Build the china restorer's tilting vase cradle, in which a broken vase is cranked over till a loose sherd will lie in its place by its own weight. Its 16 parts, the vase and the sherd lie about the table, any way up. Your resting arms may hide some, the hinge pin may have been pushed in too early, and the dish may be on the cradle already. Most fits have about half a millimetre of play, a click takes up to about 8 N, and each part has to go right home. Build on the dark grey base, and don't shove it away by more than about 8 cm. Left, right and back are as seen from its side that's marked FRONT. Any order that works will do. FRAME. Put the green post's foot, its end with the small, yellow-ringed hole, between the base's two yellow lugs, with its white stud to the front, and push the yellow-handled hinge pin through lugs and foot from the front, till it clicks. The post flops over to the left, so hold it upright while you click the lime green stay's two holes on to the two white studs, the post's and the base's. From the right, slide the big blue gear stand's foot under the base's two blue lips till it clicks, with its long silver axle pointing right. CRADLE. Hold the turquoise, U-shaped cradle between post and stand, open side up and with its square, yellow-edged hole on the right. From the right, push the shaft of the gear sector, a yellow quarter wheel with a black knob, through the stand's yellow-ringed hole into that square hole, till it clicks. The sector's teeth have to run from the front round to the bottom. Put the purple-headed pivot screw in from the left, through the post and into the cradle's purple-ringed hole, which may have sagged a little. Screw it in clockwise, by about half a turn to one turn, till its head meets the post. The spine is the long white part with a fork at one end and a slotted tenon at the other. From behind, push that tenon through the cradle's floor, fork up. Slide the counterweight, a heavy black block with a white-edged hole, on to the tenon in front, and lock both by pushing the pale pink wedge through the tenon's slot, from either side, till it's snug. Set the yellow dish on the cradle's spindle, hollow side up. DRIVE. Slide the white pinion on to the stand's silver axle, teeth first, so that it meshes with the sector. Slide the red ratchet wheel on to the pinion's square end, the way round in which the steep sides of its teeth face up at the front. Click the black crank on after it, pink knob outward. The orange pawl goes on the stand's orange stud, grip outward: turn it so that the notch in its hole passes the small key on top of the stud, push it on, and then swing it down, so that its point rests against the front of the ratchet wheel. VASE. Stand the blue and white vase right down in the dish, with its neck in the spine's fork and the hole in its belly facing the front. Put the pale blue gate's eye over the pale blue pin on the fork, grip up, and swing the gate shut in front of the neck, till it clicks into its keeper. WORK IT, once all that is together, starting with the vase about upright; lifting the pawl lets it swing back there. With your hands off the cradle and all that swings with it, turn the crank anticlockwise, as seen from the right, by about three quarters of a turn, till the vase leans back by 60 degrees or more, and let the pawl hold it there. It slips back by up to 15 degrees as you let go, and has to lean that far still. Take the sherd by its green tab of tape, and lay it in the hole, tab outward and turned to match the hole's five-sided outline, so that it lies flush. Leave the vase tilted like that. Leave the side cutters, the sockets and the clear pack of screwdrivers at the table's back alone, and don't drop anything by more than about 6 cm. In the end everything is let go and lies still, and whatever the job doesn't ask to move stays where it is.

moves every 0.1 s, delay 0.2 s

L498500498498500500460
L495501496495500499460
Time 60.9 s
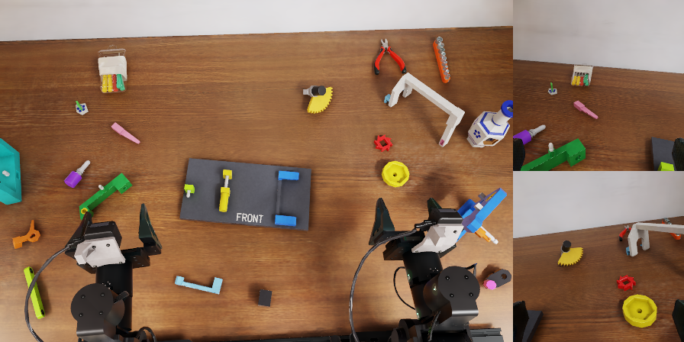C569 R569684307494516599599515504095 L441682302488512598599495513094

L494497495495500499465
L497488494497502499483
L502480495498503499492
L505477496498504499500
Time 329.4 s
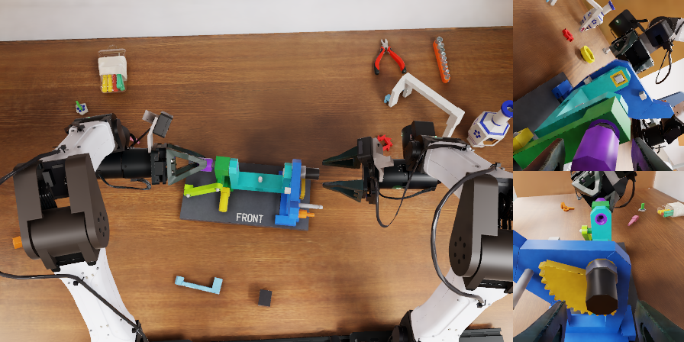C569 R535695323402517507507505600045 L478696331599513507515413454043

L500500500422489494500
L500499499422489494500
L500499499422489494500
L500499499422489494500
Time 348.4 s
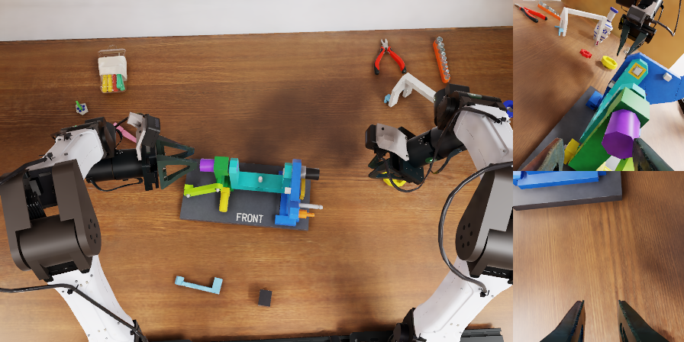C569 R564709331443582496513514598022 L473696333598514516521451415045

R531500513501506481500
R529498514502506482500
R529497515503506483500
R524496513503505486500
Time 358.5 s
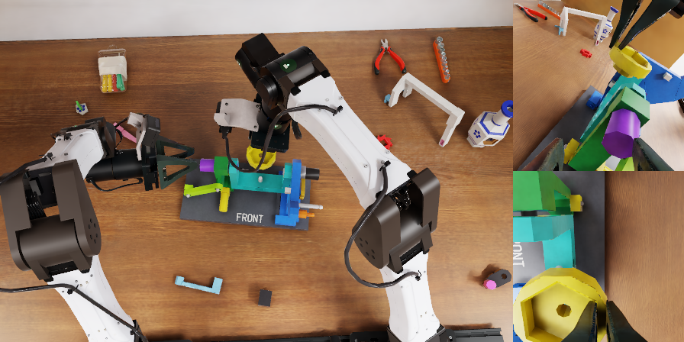C569 R505693337484599502510499599007 L473696333598514516521451415044

R503497492502501503493
R505496494502501503493
R505495495502501503493
R505493495502500503493
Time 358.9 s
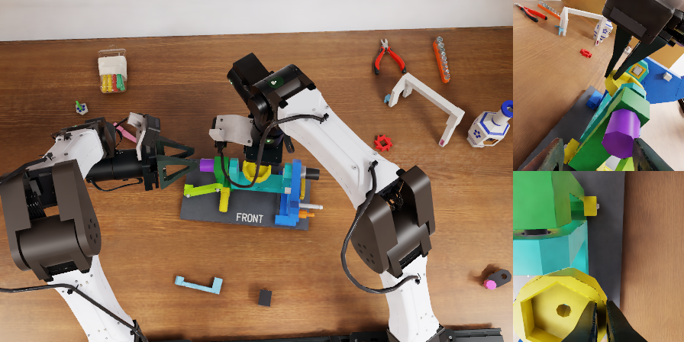C569 R503700334485599500510501599007 L473696333598514516521451415044

R505491495503500503493
R504489496503500503493
R504489496503500503493
R504490496503500503493
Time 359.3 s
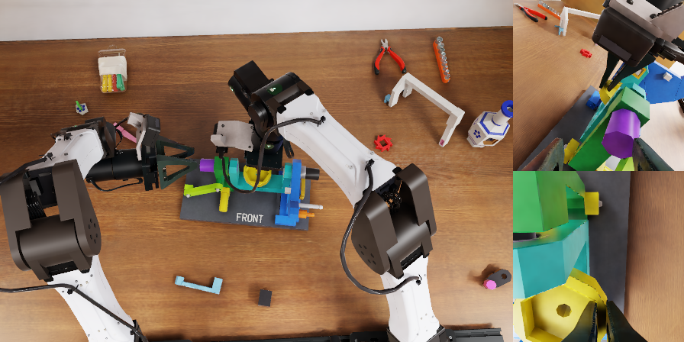C569 R504704333486599500510502599007 L473696333598514516521451415044

R504490496502500503493
R504490496502500502493
R504490496
R504490496
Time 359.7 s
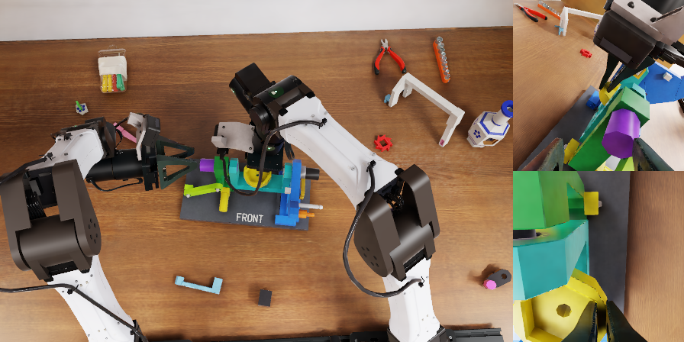C569 R504705333485599501510500599007 L473696333598514516521451415044

R504490496
R504490496
R503490497
R502491499
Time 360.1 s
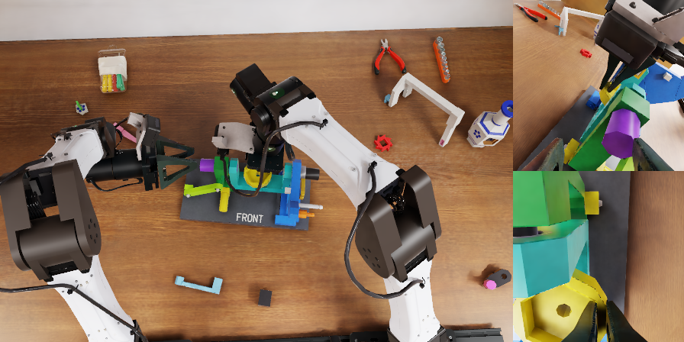C569 R504705333485599502510500599007 L473696333598514516521451415044

R501492500
R501495500
hold
hold
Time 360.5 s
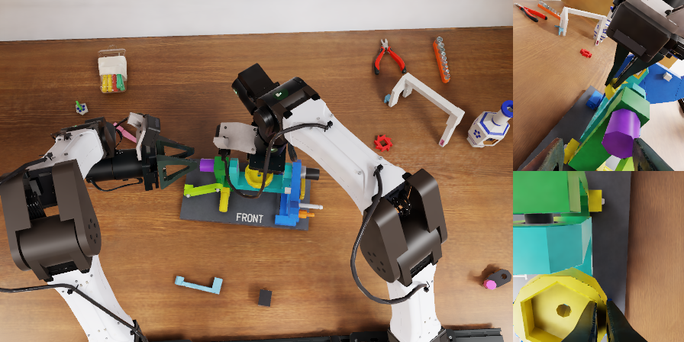C569 R504702332484599503510499599007 L473696333598514516521451415044

hold
R501502501
R503502502
R502503501
R501504502
R501504501
